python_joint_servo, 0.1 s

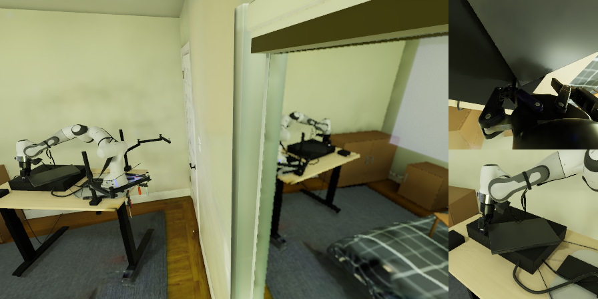R joints 150 61 52 -76 -41 122 -3, 756 103 88, 9 18 -98, -45 88 12, 84. Camera -1005 1660 999, 3 -93 -37, -100 -3 0
arm.servo_j([2.619, 1.070, 0.910, -1.329, -0.717, 2.130, -0.047])
arm.gripper.move(0.084)

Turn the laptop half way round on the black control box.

arm.servo_j([2.640, 1.048, 0.937, -1.377, -0.715, 2.066, -0.081])
